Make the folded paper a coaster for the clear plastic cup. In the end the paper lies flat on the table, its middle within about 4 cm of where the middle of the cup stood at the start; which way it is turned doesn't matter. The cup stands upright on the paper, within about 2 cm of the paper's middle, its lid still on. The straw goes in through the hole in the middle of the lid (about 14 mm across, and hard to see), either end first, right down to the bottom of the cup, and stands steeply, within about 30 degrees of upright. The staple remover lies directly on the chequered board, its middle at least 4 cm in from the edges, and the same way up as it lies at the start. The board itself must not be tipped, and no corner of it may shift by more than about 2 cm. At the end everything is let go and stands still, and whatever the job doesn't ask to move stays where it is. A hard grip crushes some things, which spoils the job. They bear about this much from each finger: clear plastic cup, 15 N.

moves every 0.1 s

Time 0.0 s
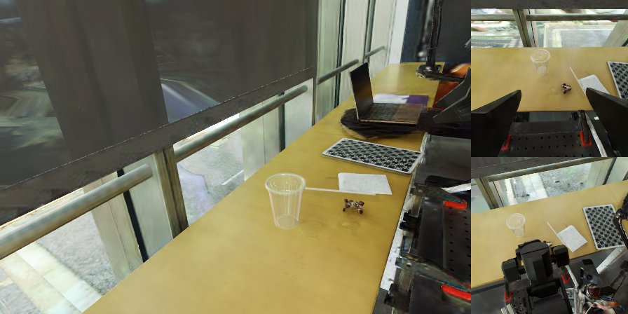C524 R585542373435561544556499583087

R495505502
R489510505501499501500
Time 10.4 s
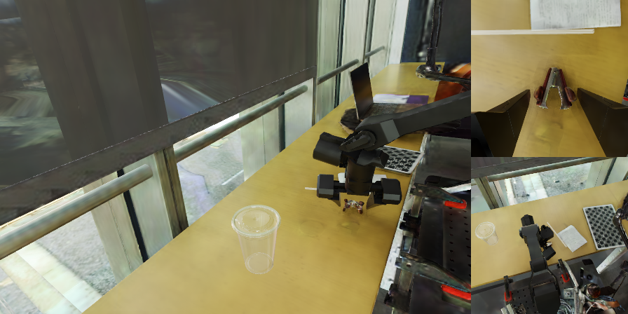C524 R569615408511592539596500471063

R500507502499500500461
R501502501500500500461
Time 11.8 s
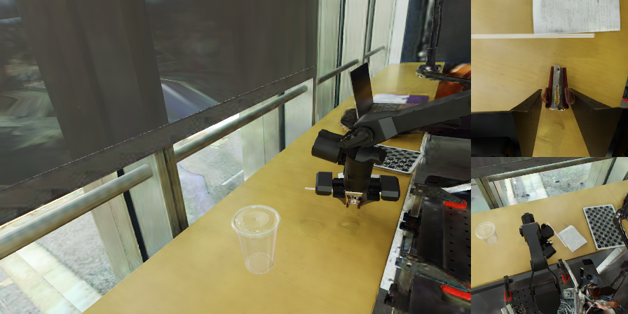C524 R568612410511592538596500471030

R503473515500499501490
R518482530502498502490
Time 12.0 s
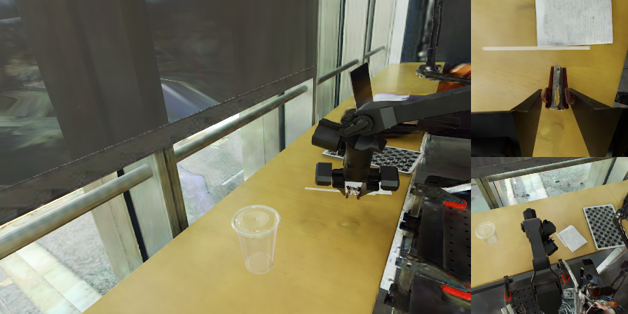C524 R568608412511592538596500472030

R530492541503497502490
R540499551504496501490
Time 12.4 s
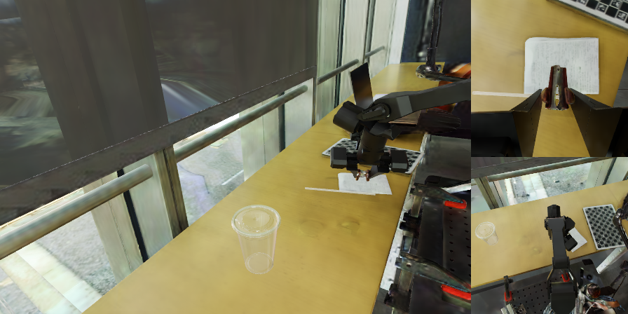C524 R585607434506589544597505478030

R550499552508494500490
R553501548509494498490
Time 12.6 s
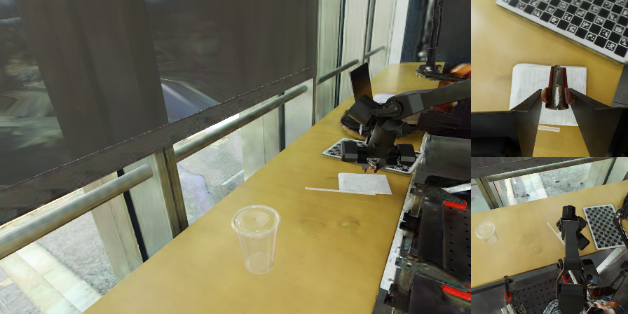C524 R595607445504587549598506482030

R555500546510494497490
R557501542510494496490
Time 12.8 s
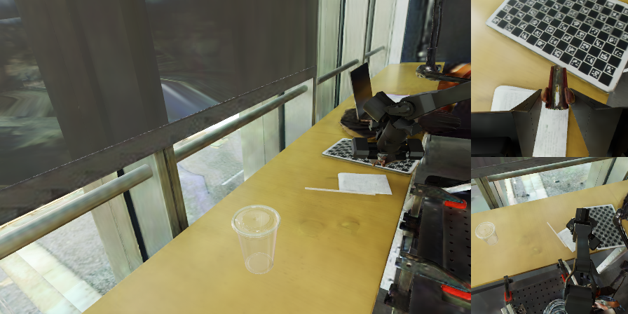C524 R605607454503583555599505487030

R557501540510494495490
R546504532508496495490
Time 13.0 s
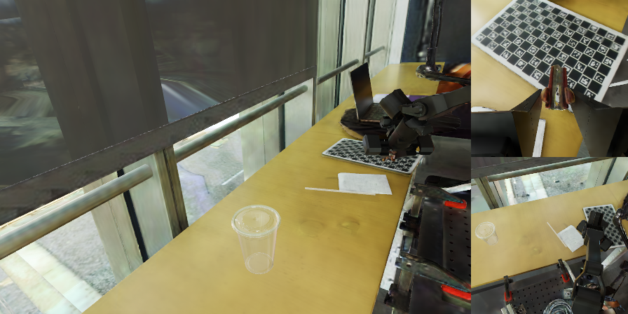C524 R617607462504579561600502491030

R536506525506497495490
R520509516503498497490
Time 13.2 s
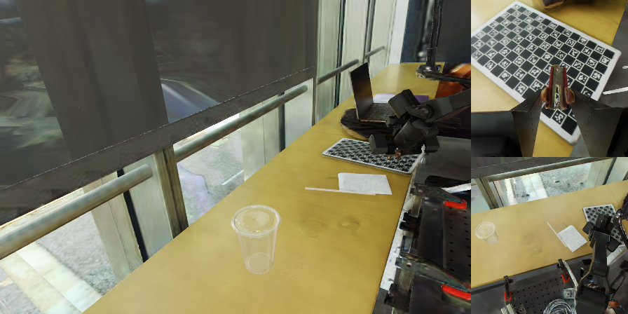C524 R623609467505577564600500492030

R513510511
R507512508500500499490
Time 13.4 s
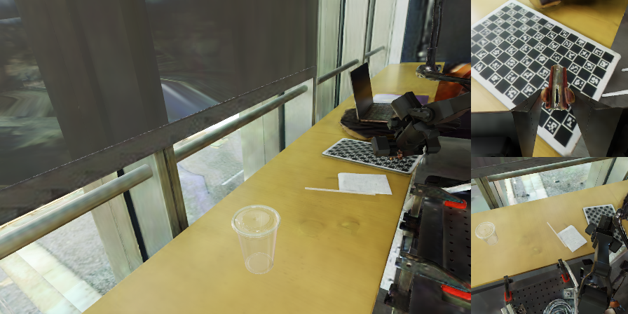C524 R625611469505577564600500493030

R505511507
R502506503500501500536
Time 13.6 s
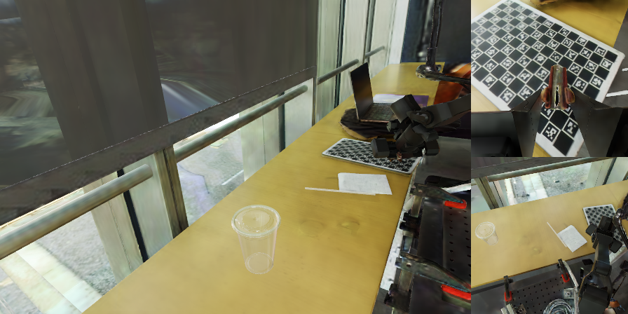C524 R625613470505577564600499493034

R501502501501501500536
R500500501501500500528
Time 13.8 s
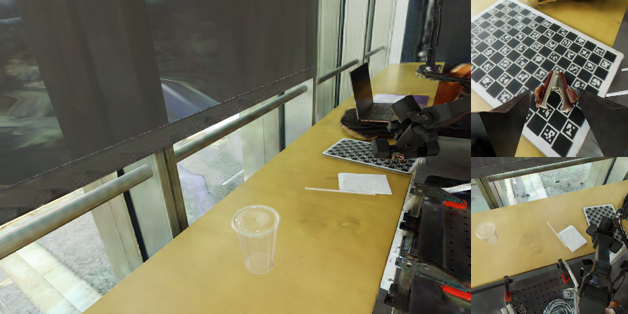C524 R626613470506576564600499492059

R499500500500500500506
hold
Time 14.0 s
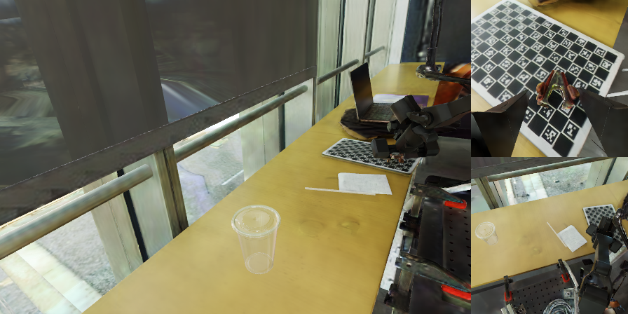C524 R625613470505576565600499492065

hold
hold
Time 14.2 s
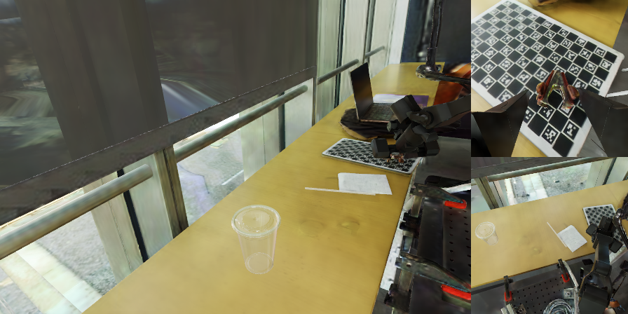C524 R625613470505576564600499492065

R501502499
R500501500
hold
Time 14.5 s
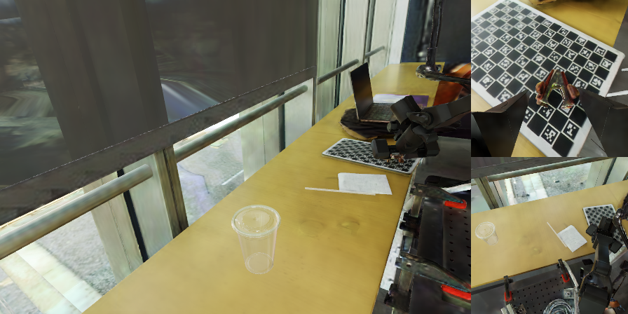C524 R625613470506576564600499492065

hold
hold
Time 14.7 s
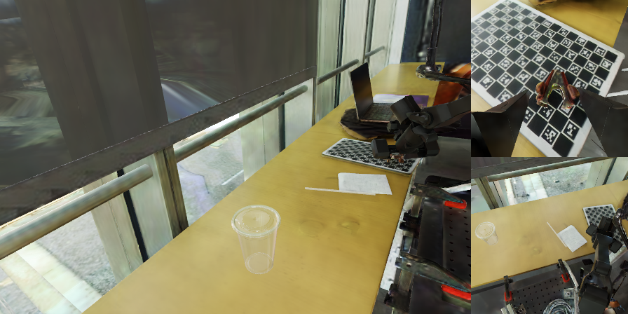C524 R625613470506576564600499492065

hold
R500492496
R499483493
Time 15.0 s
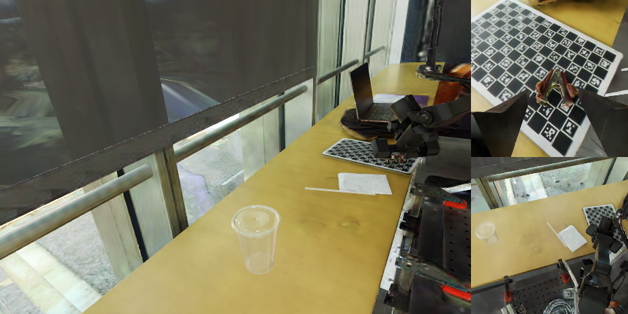C524 R625612469506576564600499492065

R493476486498495499460
R487473480497490499460
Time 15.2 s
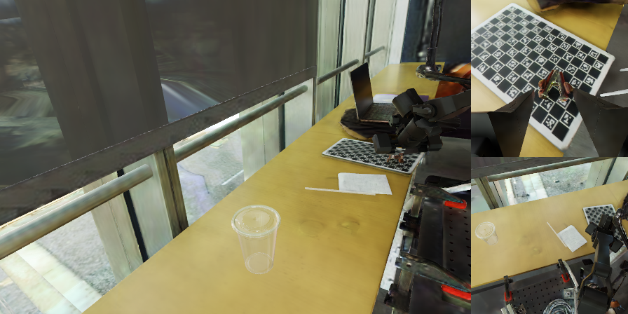C524 R624606466504577563600498496041

R471484472494477497468
R458495469492466495490
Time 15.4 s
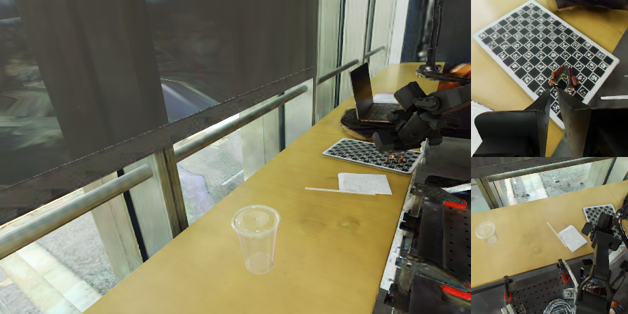C524 R618603461495580560599497513017

R447503463492457495510
R445504459493454496500
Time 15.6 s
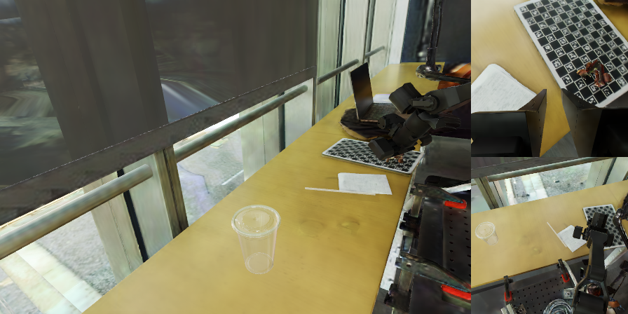C524 R607604453480584551590495543019

R443505455495453498500
R442507453497452499500
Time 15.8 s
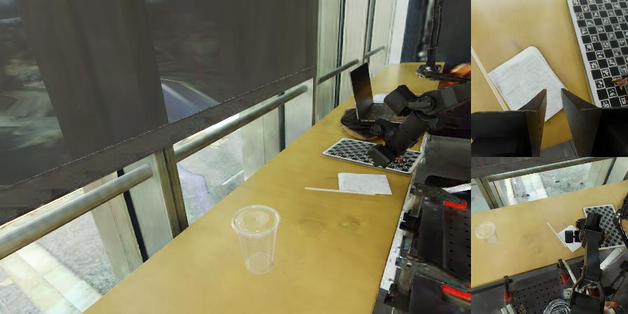C524 R596605443466586539571496570019

R448508456499457501500
R455507461500462503500
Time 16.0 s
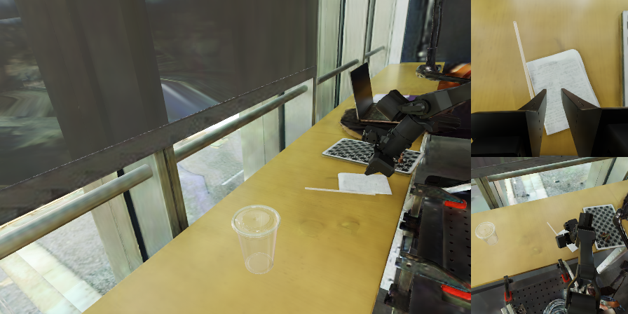C524 R588606436457585529552497585019

R470506472500475502500
R481503483500484502500
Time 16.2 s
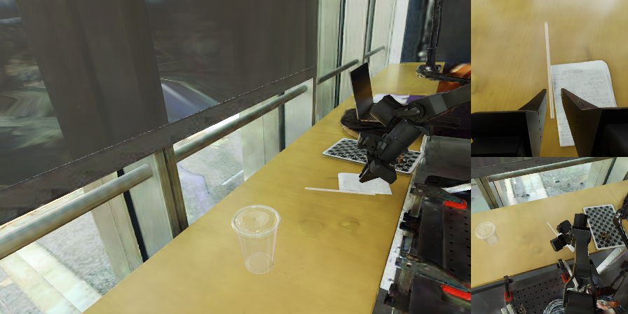C524 R580608429450584519533499595019

R492501493500493501500
R498500498
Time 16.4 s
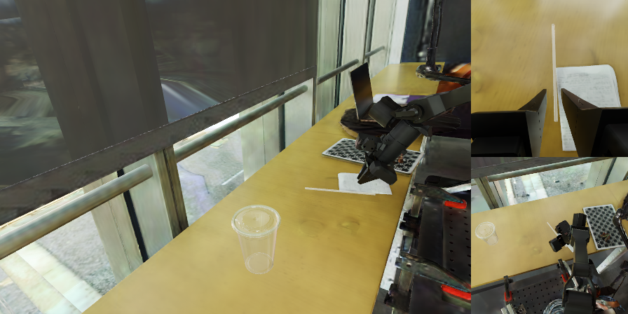C524 R579608428448584516529499596019

hold
hold
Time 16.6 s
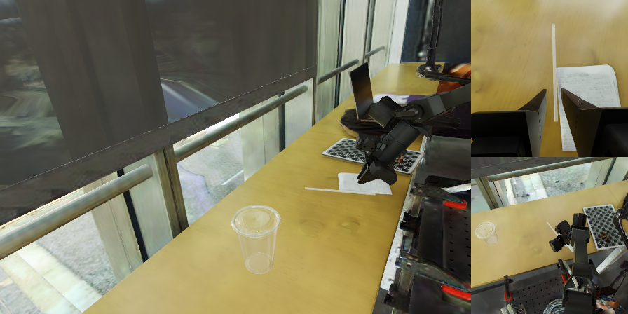C524 R579608428448584516529499596019

R496508502
R492516504
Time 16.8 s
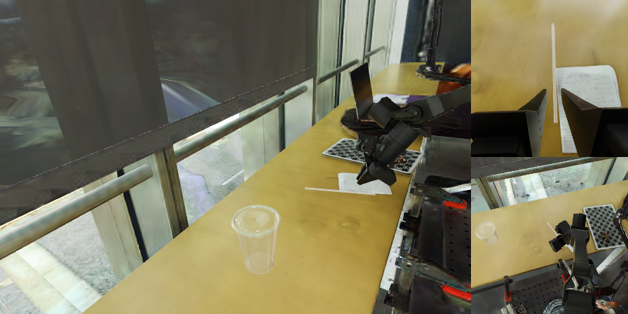C524 R578610428448584516529499596019

R491521504
R492521503
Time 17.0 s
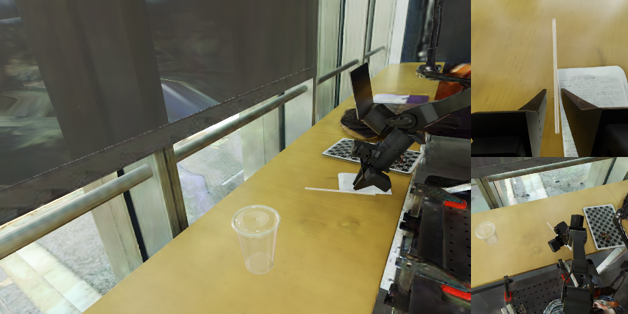C524 R576614429448584516529499596019

R495516502
R497513501
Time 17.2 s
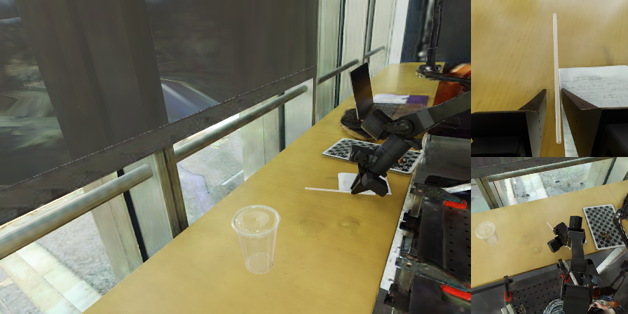C524 R575617429448584516529499596019

R499506500500501500481
R500502500500501500481
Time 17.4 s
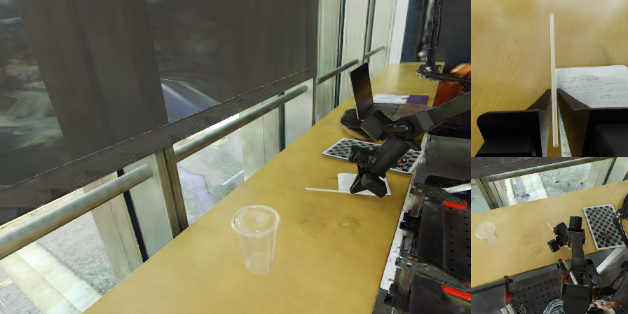C524 R575617430448584518530498595005

R500502499500500500493
R500502499
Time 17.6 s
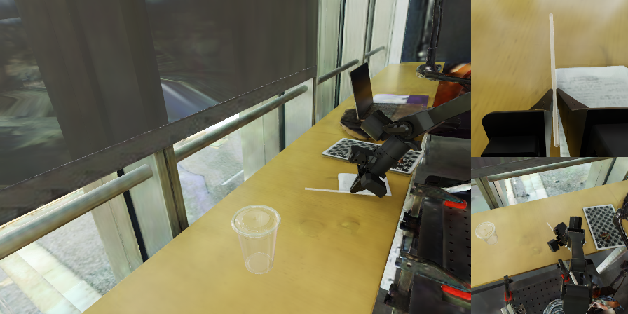C524 R575617430448584518530498595003

R501502499
hold
R500502498
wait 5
R500493499499501500497
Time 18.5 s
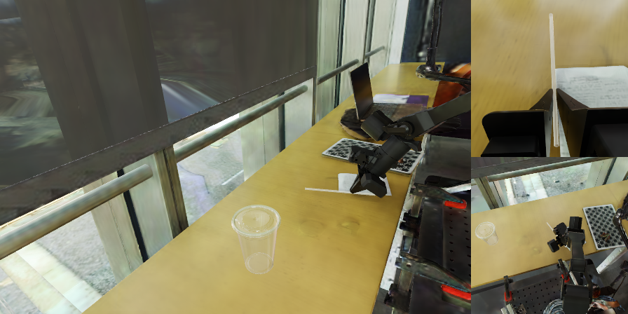C524 R575617430448584518530498595003

R500485499
R496471496495511504497
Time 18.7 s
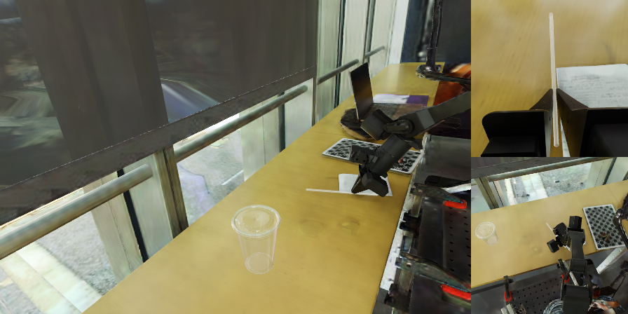C524 R576615428449585516532501595003

R492461493491521507498
R487449488485533512498
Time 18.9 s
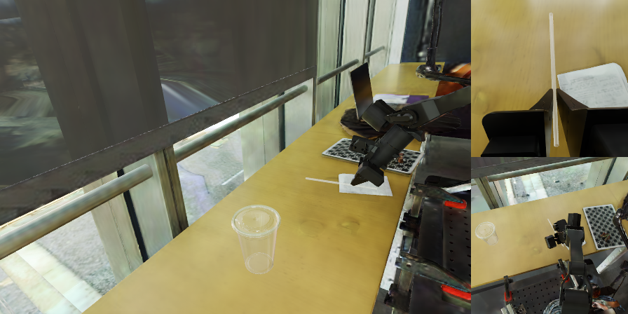C524 R574607426448583519548511587003

R485444483480539515498
R483440481476543517498
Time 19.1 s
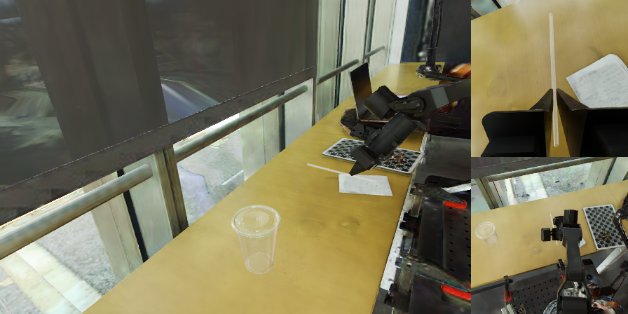C524 R571596422446581522569528567003

R484438481475543519498
R482440480475542520498
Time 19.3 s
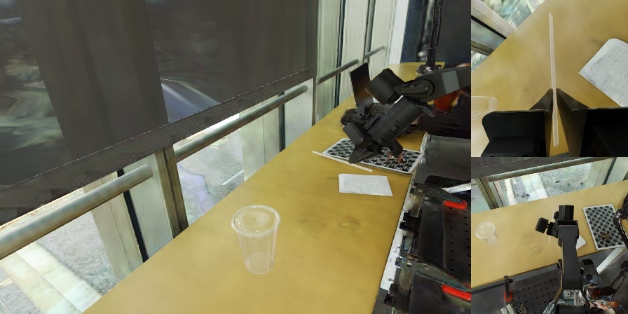C524 R567585418443579524580547537003

R480440479474542522498
R474445475472540523498
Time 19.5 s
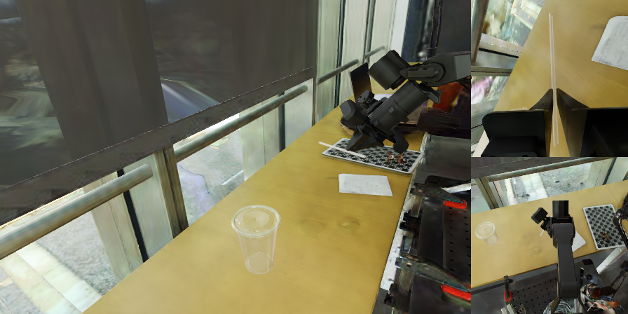C524 R563574413440575527579561503003

R468447471471537524498
R460455467469534525498
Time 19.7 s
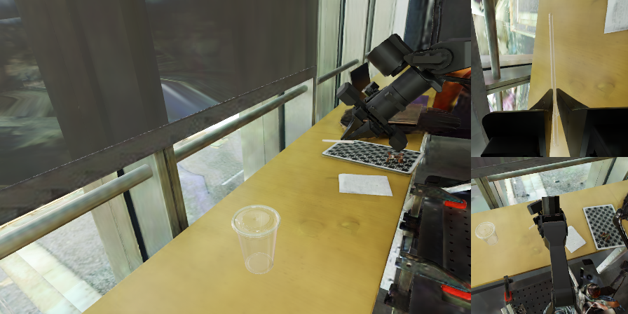C524 R558567409437573528570568478003

R455460464469532526497
R449469462469528525498
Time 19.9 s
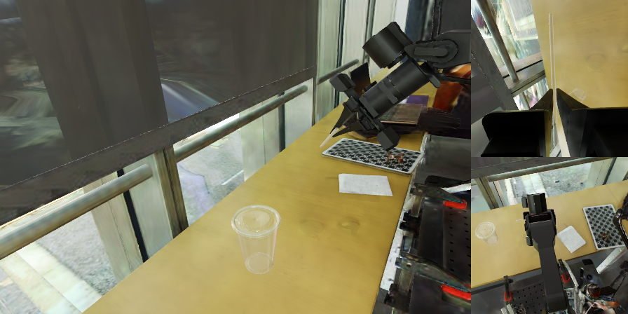C524 R546558399431567527544569443003

R446475461469524524498
R445480460469520522498
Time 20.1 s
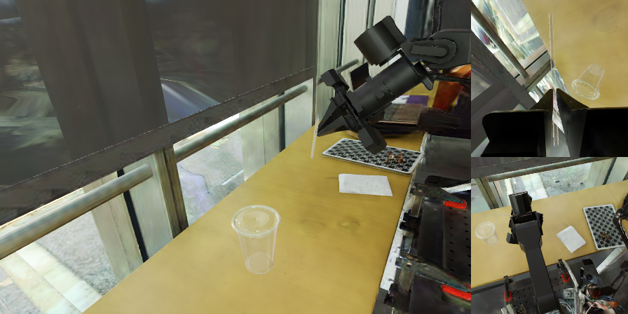C524 R536555391425562525523559423003

R444484460468518521498
R445484462468517520498
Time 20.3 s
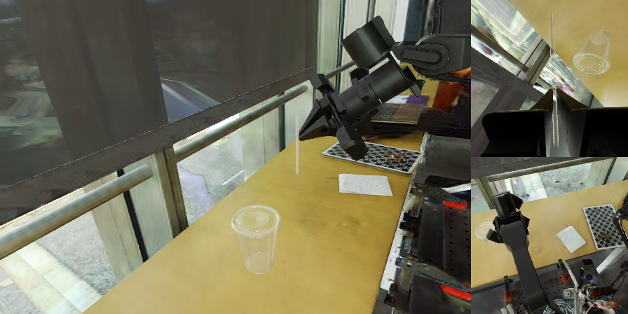C524 R524553382421557521506542409003

R447485463468516519498
R457490468473512515498
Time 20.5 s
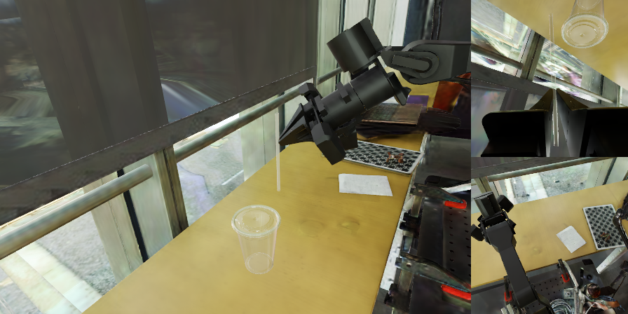C524 R514551374417553518492521403003

R466494472478509512498
R479500481486505507498
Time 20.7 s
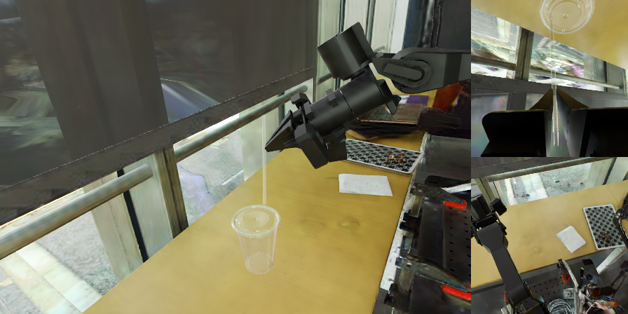C524 R508552369415550516486507401003

R487502486491502505498
R494500494496501502498
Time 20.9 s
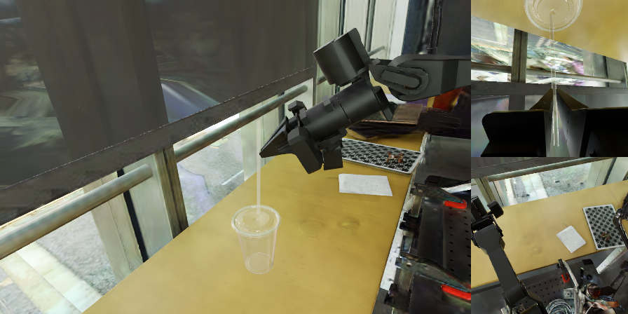C524 R506553367414550515484502401003

R498497499
R500494501
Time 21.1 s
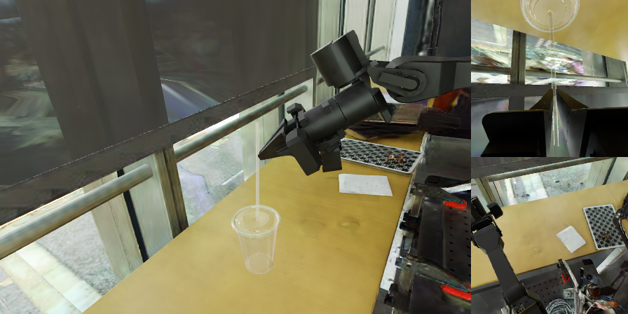C524 R506553367415550514484501401003

R500494500
R500495500
R500495501
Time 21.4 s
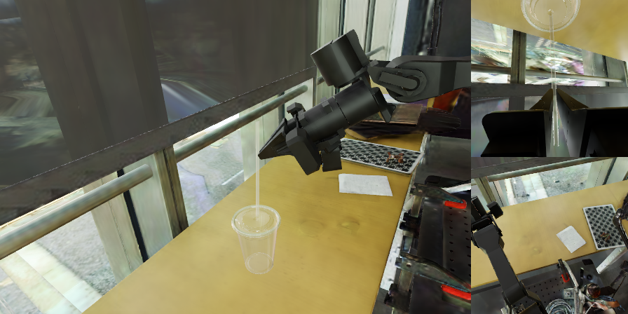C524 R506553367414550514484501401003

R500496500
R500497500
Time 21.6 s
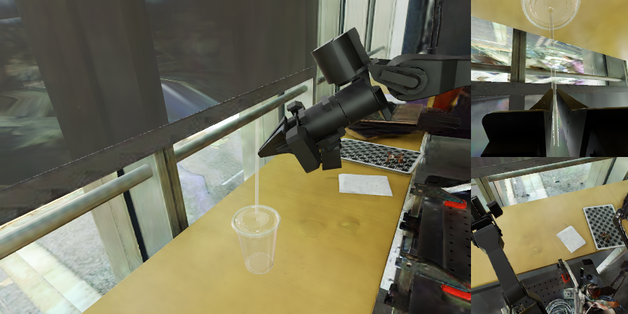C524 R506552367414549515484501401003

hold
hold
R499504501
